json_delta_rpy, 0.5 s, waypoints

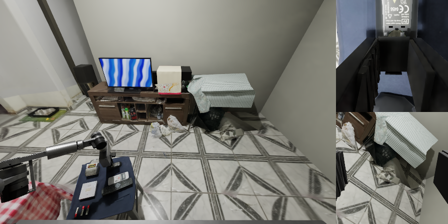R 350 -515 763, 88 1 -47, 31 -77 57, 72. L 536 422 53, 6 6 -100, -93 -36 -8, 22. Base. Camera 80 1 822, 81 1 -58, 0 -100 -1

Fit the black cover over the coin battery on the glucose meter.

{"right": {"position": {"x": -0.2, "y": -0.2, "z": 0.0}, "rotation": {"roll": 0.0, "pitch": 0.0, "yaw": 0.1}}, "left": {"position": {"x": -0.8, "y": -1.8, "z": -9.6}, "rotation": {"roll": -0.3, "pitch": 0.1, "yaw": 0.1}, "grip": 0.23}}
